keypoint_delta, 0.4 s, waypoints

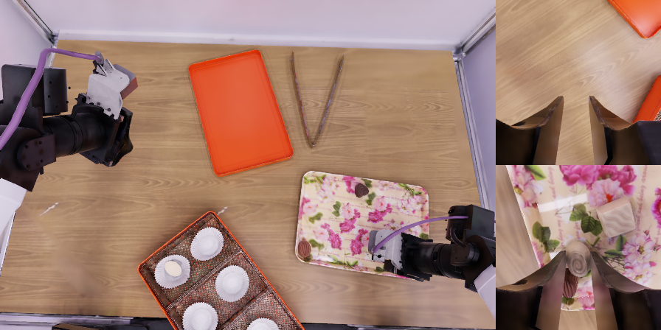R 325 730 12, -41 90 11, 24 -1 97, 27. L -235 555 217, 29 82 49, 86 1 -51, 29. Camera 752, 0 96 29, 100 0 0

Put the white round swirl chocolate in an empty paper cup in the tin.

R484445492503502504500502494 L501500501495500501502500497
